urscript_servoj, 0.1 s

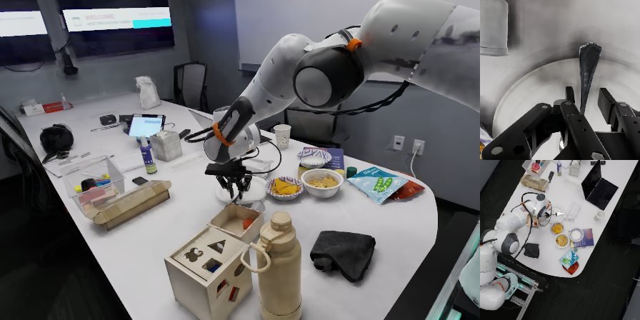R joints 11 68 -13 -70 13 138 55, 741 6 28, 3 -5 -100, 86 50 0, 32. Camera 30 534 592, 71 -56 -43, -65 -75 -9
servoj([0.1884, 1.1842, -0.2331, -1.2136, 0.2318, 2.4092, 0.9636])
rq_move(161)

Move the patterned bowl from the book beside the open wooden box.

rq_move(152)
